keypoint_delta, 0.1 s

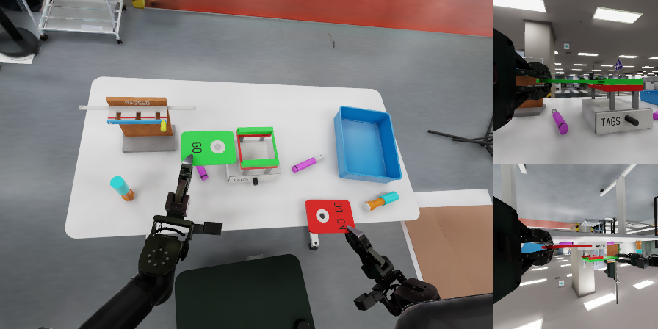R 475 817 151, -54 2 84, -1 -100 2, 8. L -53 715 322, 13 0 99, 0 100 0, 8. Camera 850, 15 91 40, 99 -16 0

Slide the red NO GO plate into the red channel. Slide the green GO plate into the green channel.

R485487532500490501501506500 L510501500502492500502509501
